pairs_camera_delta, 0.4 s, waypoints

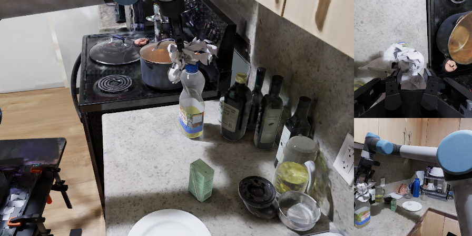R 9 -241 948, 18 66 72, -10 -72 69, 46. Camera 719, 0 -80 -60

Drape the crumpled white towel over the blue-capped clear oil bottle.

position x=-1 y=-3 z=+5 rotation rx=+0.0 ry=+0.1 rz=-0.1 grip=+18
